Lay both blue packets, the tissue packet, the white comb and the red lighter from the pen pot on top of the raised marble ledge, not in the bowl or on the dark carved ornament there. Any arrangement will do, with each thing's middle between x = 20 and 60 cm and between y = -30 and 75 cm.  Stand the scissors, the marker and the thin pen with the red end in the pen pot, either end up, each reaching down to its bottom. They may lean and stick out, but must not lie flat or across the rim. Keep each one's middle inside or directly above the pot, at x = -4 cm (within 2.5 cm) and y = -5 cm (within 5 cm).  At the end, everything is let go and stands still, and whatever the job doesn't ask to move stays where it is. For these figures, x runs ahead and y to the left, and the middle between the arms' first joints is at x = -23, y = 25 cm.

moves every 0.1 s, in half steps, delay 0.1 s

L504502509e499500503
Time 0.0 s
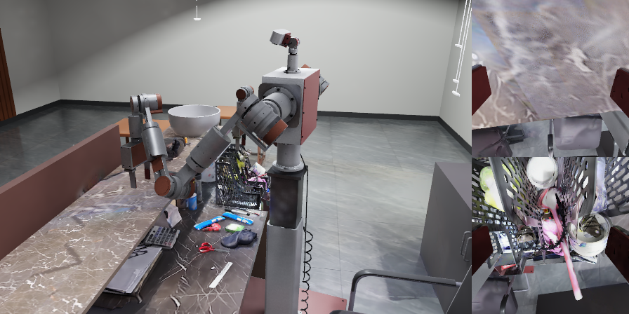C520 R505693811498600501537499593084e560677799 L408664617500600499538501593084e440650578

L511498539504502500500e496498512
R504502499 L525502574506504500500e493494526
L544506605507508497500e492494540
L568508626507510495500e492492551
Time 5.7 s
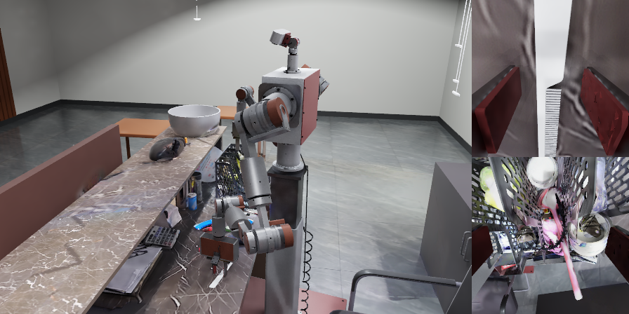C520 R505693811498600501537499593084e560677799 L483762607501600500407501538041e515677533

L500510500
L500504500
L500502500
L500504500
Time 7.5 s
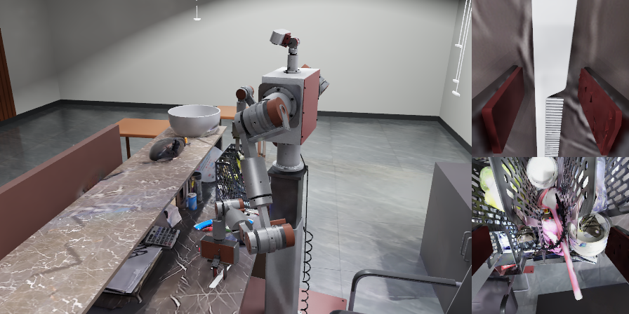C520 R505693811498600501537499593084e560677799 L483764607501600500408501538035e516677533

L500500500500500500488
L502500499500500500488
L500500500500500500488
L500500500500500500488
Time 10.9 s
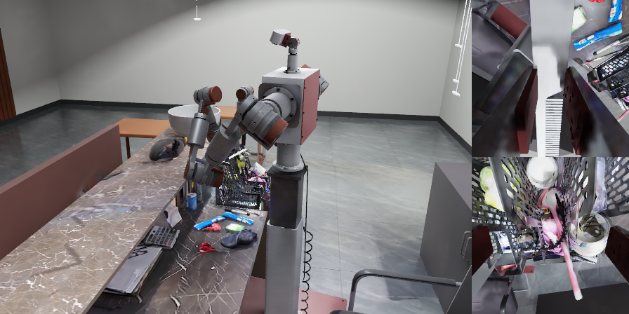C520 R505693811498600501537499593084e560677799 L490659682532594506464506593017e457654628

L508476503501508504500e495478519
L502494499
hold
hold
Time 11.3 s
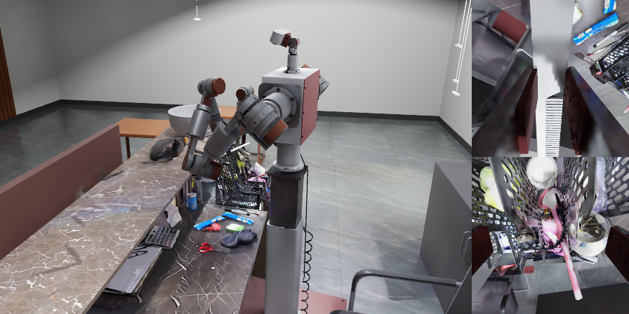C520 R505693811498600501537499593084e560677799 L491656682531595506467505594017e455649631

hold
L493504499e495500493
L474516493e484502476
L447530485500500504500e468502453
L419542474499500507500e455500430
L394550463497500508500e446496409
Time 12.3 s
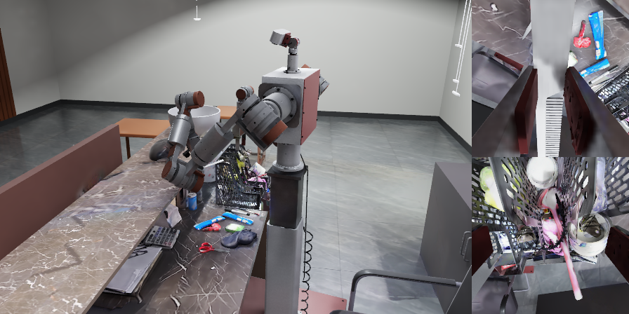C520 R505693811498600501537499593084e560677799 L453673667520598504468502595017e439646599

L342530397497500519500e463460370
L354520393495500519500e473456379
L368510396494498517500e481456393
L391502406495500515500e488460410
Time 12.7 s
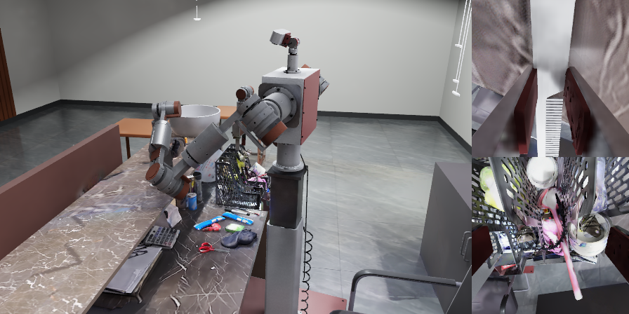C520 R505693811498600501537499593084e560677799 L422678646507600501469501595017e433639576

L419498427496500512500e495470433
L452498455497500508500e497482460
L482498481e500492485
L497498497
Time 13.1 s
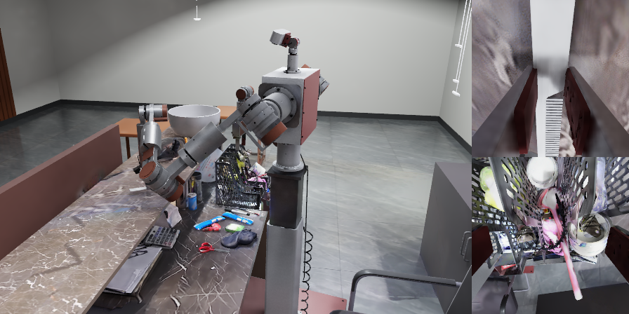C520 R505693811498600501537499593084e560677799 L411677635501600499469501595017e431634565

hold
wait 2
L500512500
L500524500
L500530500
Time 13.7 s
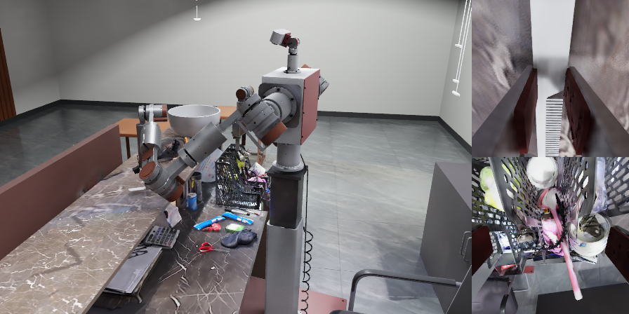C520 R505693811498600501537499593084e560677799 L410679636501600500469500595017e432634565

L500522500
L502510499500500500523
L500502500500500500523
L500500500500500500510
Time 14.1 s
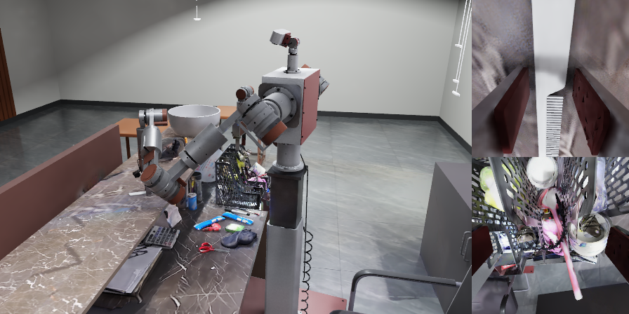C520 R505693811498600501537499593084e560677799 L410682635501600499469501595039e433636564

hold
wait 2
L499484498
L500468500
L500454500500500500521
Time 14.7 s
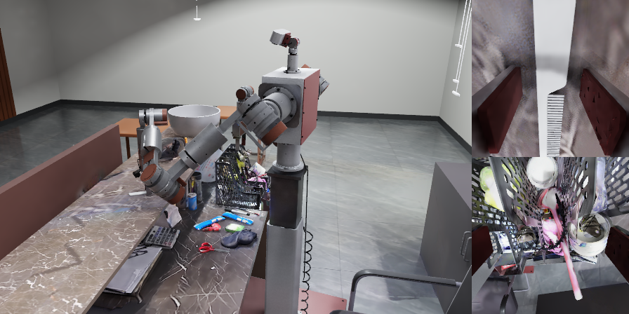C520 R505693811498600501537499593084e560677799 L410678635501600499469501595046e432634565

L498446501500500500521
L498452501500500500530
L500460500501500502523
L500478500500500500508
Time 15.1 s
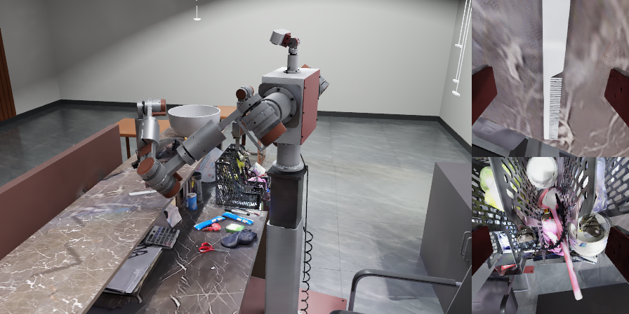C520 R505693811498600501537499593084e560677799 L410670635501600499468501595083e430630566

L500492500
hold
hold
hold
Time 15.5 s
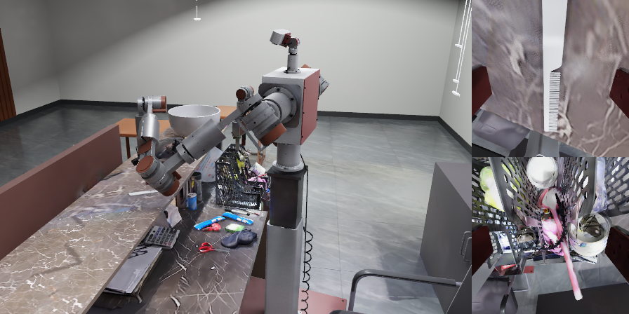C520 R505693811498600501537499593084e560677799 L410669635501600499469501595083e430631569

L524510523503504497500e503514514
L587528577509514484500e512542556
L665540632514526471500e524574602
L722532655517534463500e543590634
L737512644519536462500e558586638
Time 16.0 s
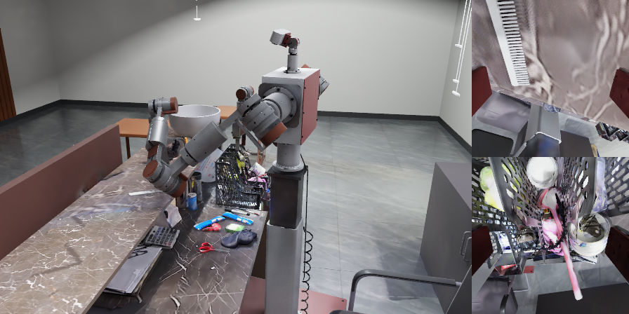C520 R505693811498600501537499593084e560677799 L440675658519598507483496599083e434641583

L708492610517532467500e559568621
L636486564511520478500e544542577
L555494523503508492500e519516531
L510500504
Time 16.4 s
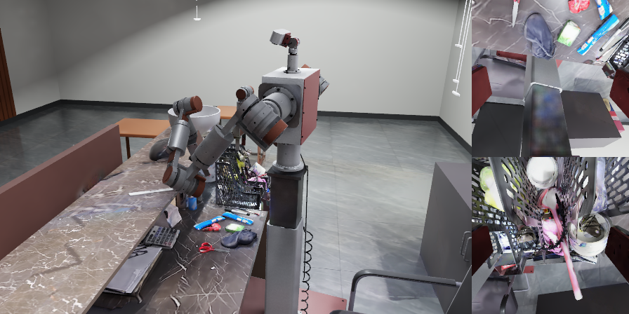C520 R505693811498600501537499593084e560677799 L470673674536593510498490599083e443651601

hold
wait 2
L501506504e503504501
L502520514e512514504
L502542527503500501500e523526510
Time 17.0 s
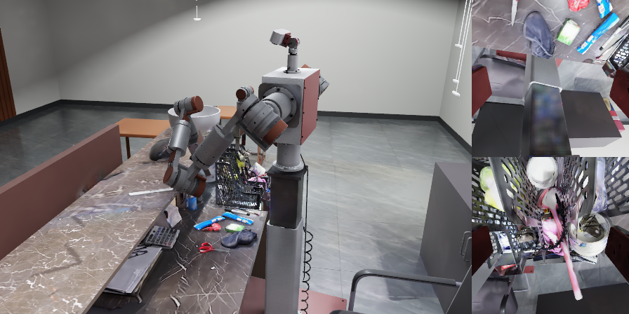C520 R505693811498600501537499593084e560677799 L470675675536593510498490599083e445653603

L507564538e538538515
L512584545501502504500e549546521
L516600550500504506500e560552526
L523614551499504507500e571556527
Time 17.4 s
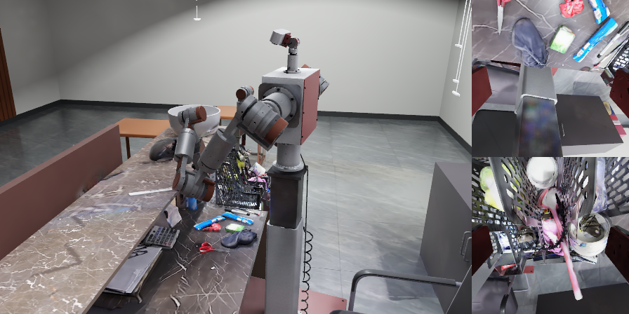C520 R505693811498600501537499593084e560677799 L471692684533594511500489599083e454662606

L530622548499508509500e581556530
L537626543499512513500e589556529
L543626537498514516500e594552529
L548620533497518519500e595546528
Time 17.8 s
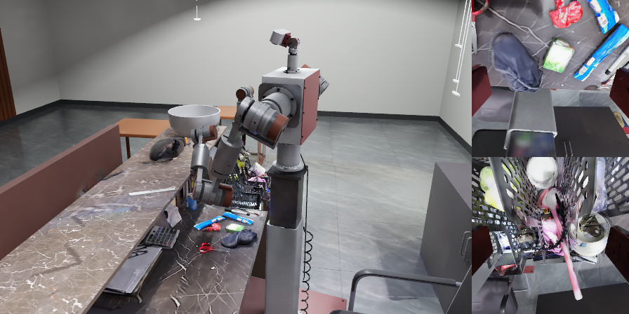C520 R505693811498600501537499593084e560677799 L479721694522597506511491599083e474674613

L552610527497522519500e595538527
L555596523497524519500e594532525
L553582520497524519500e591526522
L550568517498524516500e583518518
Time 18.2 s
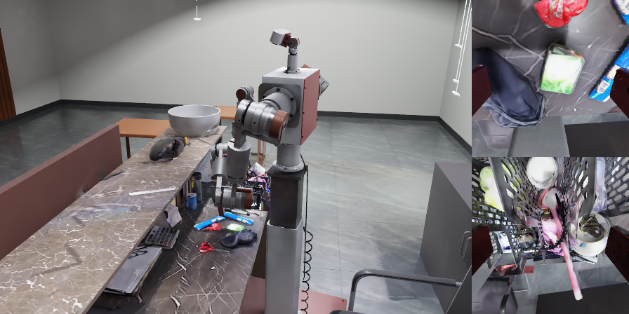C520 R505693811498600501537499593084e560677799 L489741698509600501530496595083e492680617

L545552514498522516500e571514517
L539538512499520513500e557508514
L530526510499516509500e543504511
L517514506500508504500e525502507
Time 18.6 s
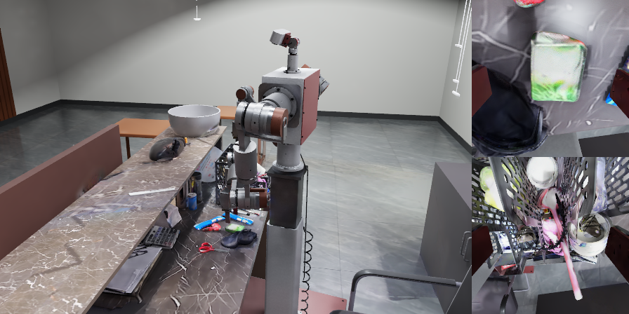C520 R505693811498600501537499593084e560677799 L496748700501600500542500591083e502682620

L508504503e509500505
hold
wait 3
L503512501500500500494
L504524500500500500494
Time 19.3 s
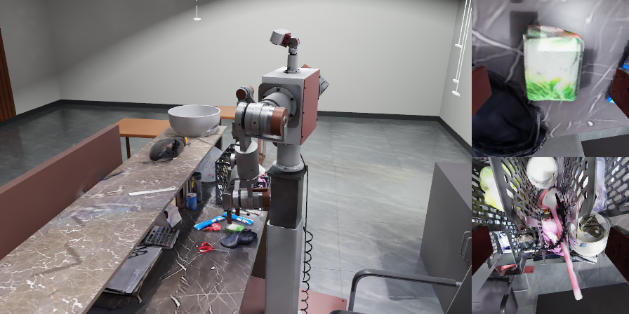C520 R505693811498600501537499593084e560677799 L497749700501600500543500591081e505682620

L506528500498500501494
L506528500e536504503
L507526501e542504503
L511528500
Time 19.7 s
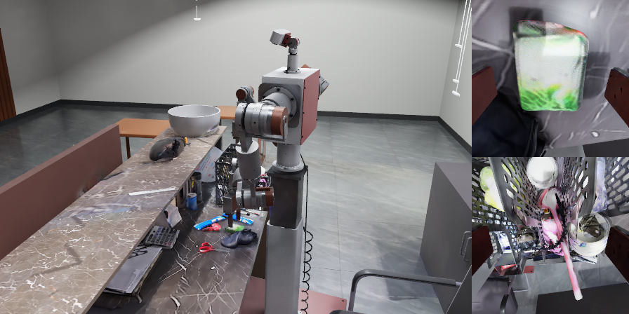C520 R505693811498600501537499593084e560677799 L498755701500600499543501590076e508683620

L506522500
L504522499
L502526499e517502500
L500528500e520502501
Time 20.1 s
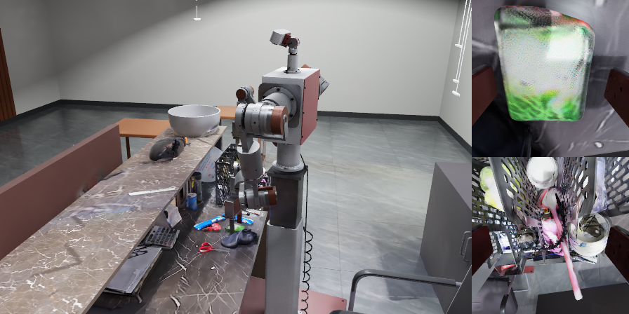C520 R505693811498600501537499593084e560677799 L499761701500600499543501590075e511683621

L501524502
L500512500500500500494
L500502500500500500494
L500500500500500500488
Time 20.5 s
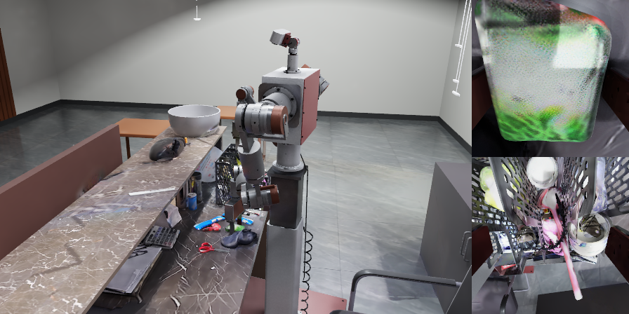C520 R505693811498600501537499593084e560677799 L499763701500600499543501590068e512683621

L500500500500500500488
L500500500500500500488
L500500500500500500488
L500500500500500500488
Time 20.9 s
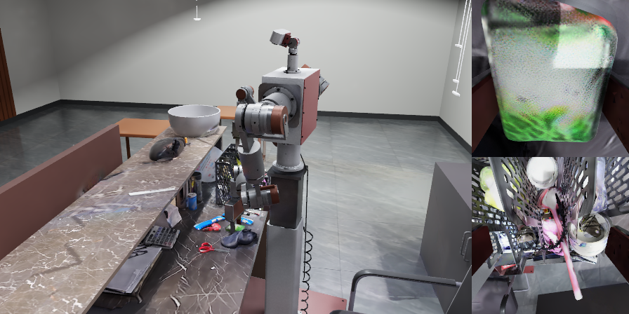C520 R505693811498600501537499593084e560677799 L499763701500600499543501590058e512683621

L500500500500500500488
L500500500500500500494
L500500500500500500494
L500482500500500500494
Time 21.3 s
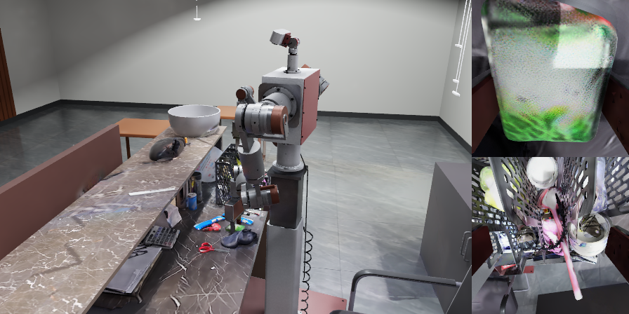C520 R505693811498600501537499593084e560677799 L499763701500600499543501590058e513683621

L500460500500500500504
L500442500
L500432500
L500440500
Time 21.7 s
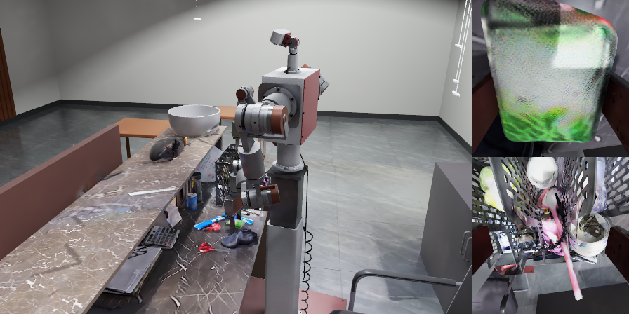C520 R505693811498600501537499593084e560677799 L499753700500600499543501590058e513683621

L500450500
L500474500
L501492502
hold
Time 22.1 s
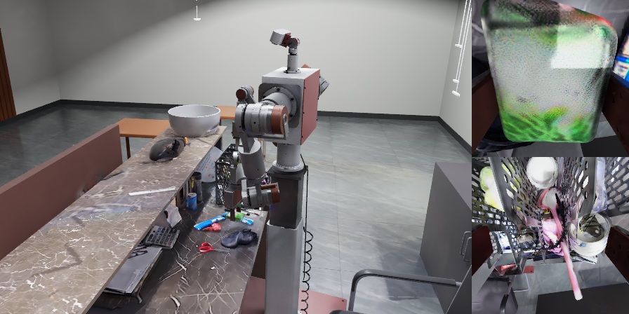C520 R505693811498600501537499593084e560677799 L499746701500600499543500590058e512682622

hold
L496498500e494502496
L485488500503496497500e478500494
L470474501504492494500e458498491
L456460503506488493500e434494492
L445444503508486493500e416490489
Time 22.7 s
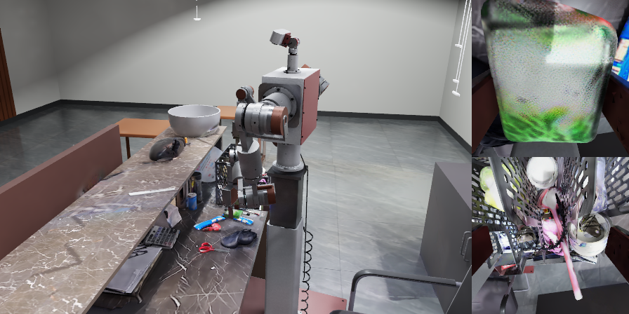C520 R505693811498600501537499593084e560677799 L494741702504600502538496592058e504681621

L437428499509486490500e402482487
L432412497508486488500e391472486
L432398493508488488500e382462485
L436386487509492490500e379452482
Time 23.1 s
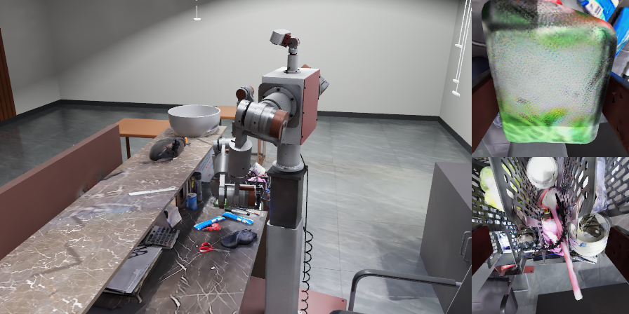C520 R505693811498600501537499593084e560677799 L480720701513599510527487595058e480674618

L444378477507494491500e380442479
L451374468503496492500e384434480
L460374460502500495500e392428479
L469380454501502497500e402426477
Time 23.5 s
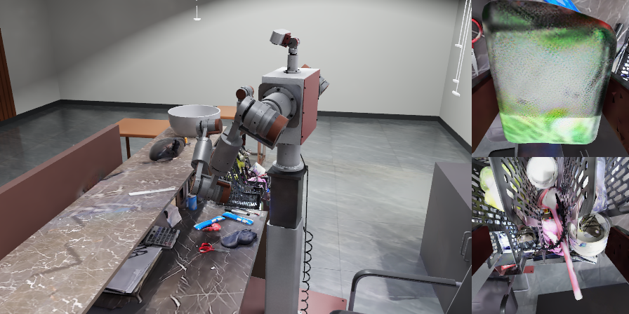C520 R505693811498600501537499593084e560677799 L472697695519597513523483596058e460664614

L475392450499502498500e415428476
L482408451499504498500e430432476
L487426456498504501500e444442479
L490444465e460456486
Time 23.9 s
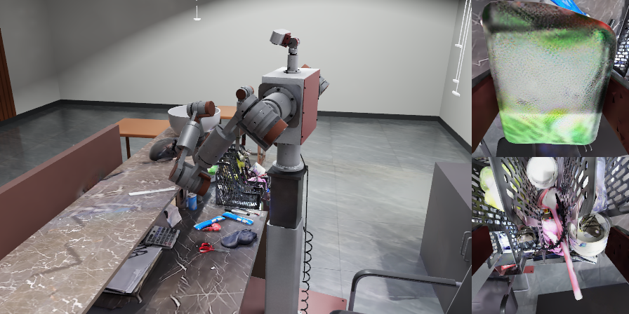C520 R505693811498600501537499593084e560677799 L468676684520597512525483595058e444650610

L496468478e477474492
L499488492e492490497
hold
hold
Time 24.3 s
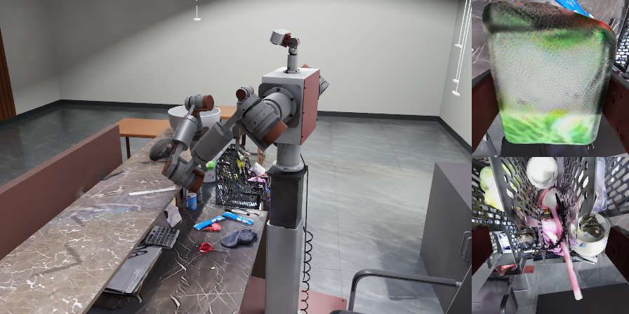C520 R505693811498600501537499593084e560677799 L468674682520597512525483595058e440646608

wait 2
L442508491494490507500e491490488
L319520458482462520500e470472458
L235520415475442529500e458458433
L283508410479452523500e466464442
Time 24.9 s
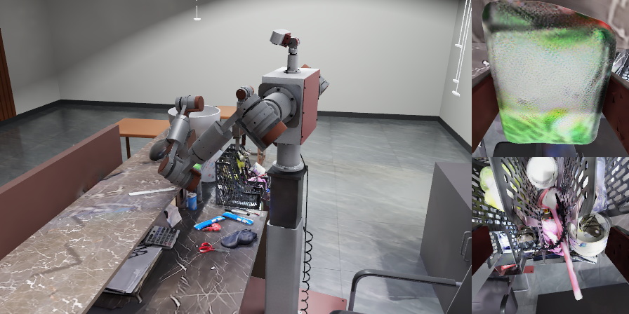C520 R505693811498600501537499593084e560677799 L436677674506600504503496600058e437643603

L404500454489480511500e486482476
L481500490
hold
hold
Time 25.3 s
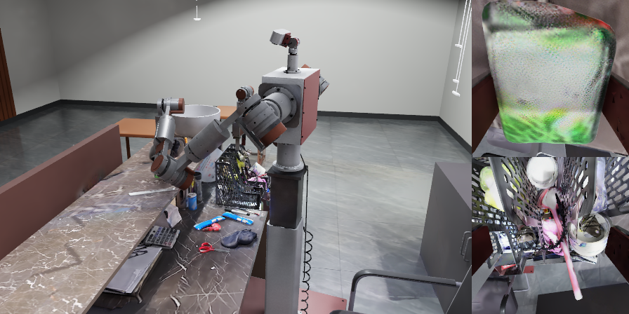C520 R505693811498600501537499593084e560677799 L423677667501600499494501600058e434640597

hold
L500512500
L500524500
L500528500
L502520499
L502510499500500500516e510516504
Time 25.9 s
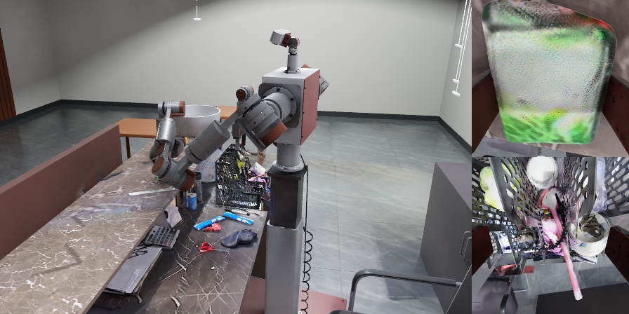C520 R505693811498600501537499593084e560677799 L423681667500600500494500600058e435642597

L500502500500500500516e509512505
L501500502500500500507
hold
hold
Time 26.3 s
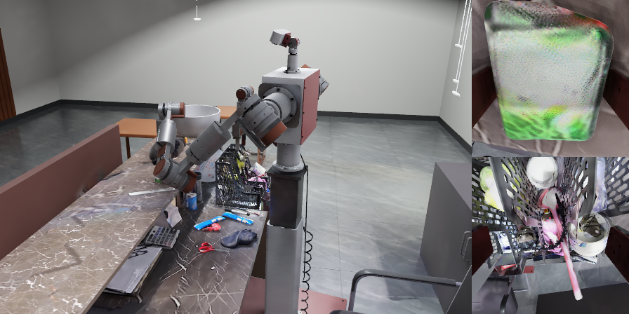C520 R505693811498600501537499593084e560677799 L423681667500600499494501600074e435642598

hold
L500484500
L500468500
L500454500500500500505
L500446500500498500505
L498452501502500499507
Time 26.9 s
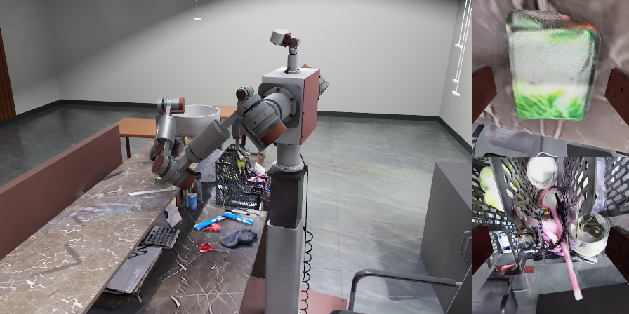C520 R505693811498600501537499593084e560677799 L423672667501600499494501600080e434639599

L499460503502500499506
L500478500
L500492500
hold
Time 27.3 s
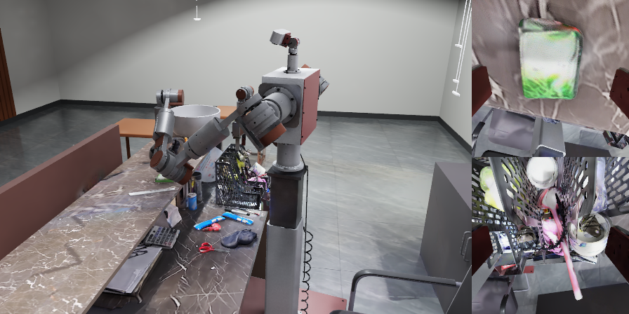C520 R505693811498600501537499593084e560677799 L423668667501600500494500600083e434638603

hold
L564512535502512495500e516518530
L704528599510534481500e557556589
L808522624518552469500e594580628
L696506570513534478500e564548580
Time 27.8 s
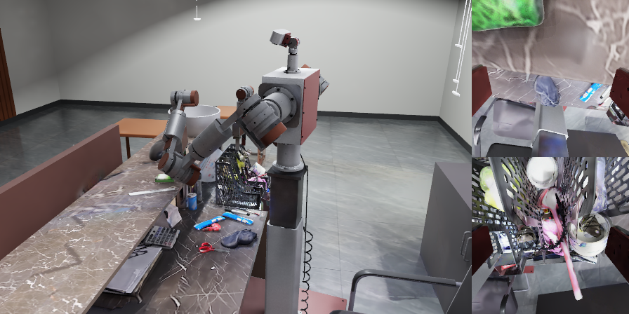C520 R505693811498600501537499593084e560677799 L459671683513599505515493599083e441643612

L619494532507520486500e543526547
L564494515504510494500e524512527
L526498507
hold
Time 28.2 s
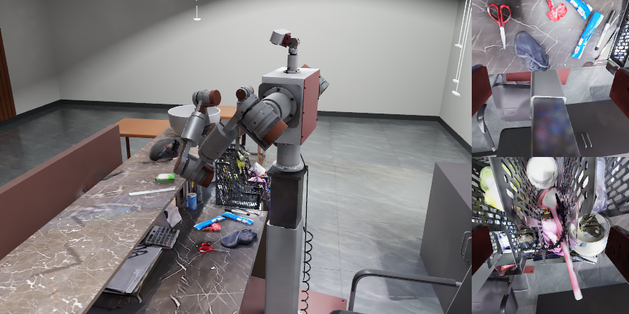C520 R505693811498600501537499593084e560677799 L475671688520598507524488596083e449650622

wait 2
L499506503e504506499
L495530504502498499500e514524488
L491560504506496498500e527548472
L489590500506494498500e543568457
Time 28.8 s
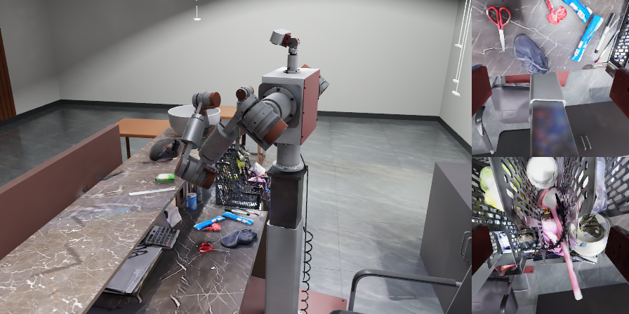C520 R505693811498600501537499593084e560677799 L473676688520598510522486596083e453655619

L486616493504494500500e559580448
L488636481503494503500e574588438
L490650465500496506500e586588429
L495658446497500510500e596584423
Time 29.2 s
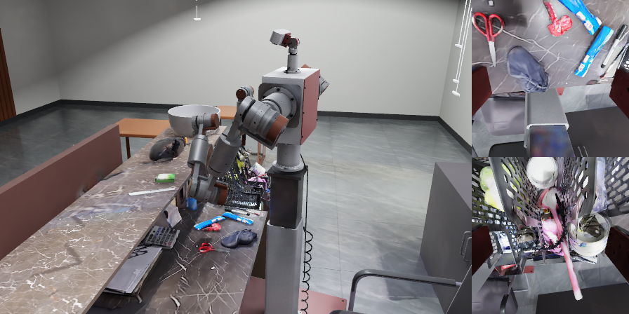C520 R505693811498600501537499593084e560677799 L470703685517598513520484597083e467671606

L505658431494502511500e604574420
L515650419490506513500e604562422
L521634412489510515500e601550425
L525614412488512513500e593536430
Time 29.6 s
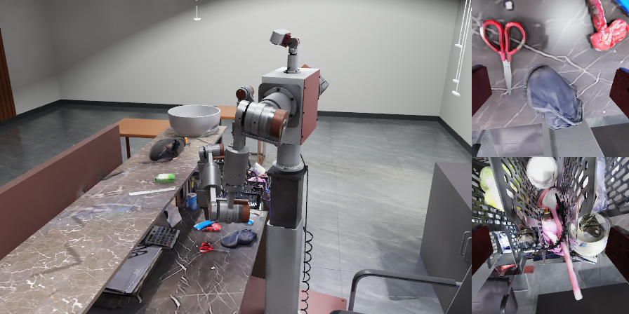C520 R505693811498600501537499593084e560677799 L472737667506600506528493596083e489685590

L526590420487512512500e578524443
L522564437490510508500e561516458
L515538462493506505500e537508474
L506514487e513502490
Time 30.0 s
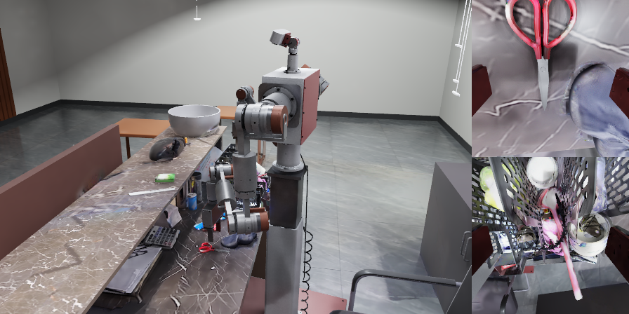C520 R505693811498600501537499593084e560677799 L476748656501600500533500594083e500689582

hold
hold
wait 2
R490500474497502503500e493504483
R464500405492506512500e479514437
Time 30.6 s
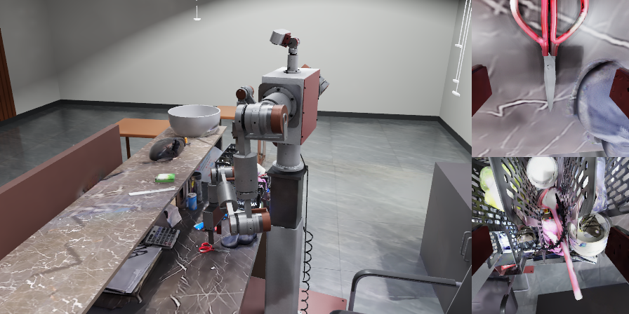C520 R505693809498600500538501592084e558678794 L476749656501600499533500594083e501689581

R439492326484510519500e468520382
R431476274476512525500e461516343
R440454263472514526500e468506334
R459444295472514522500e478496354
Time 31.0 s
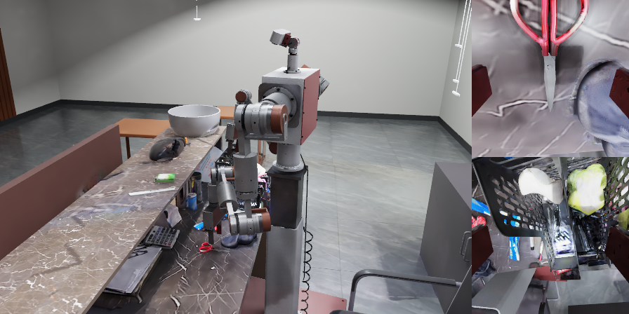C520 R491686762478596484547525585084e553680770 L476749656501600499533500594083e501689581

R479456366480508515500e490492405
R492482447491502506500e498496462
R498496490
hold
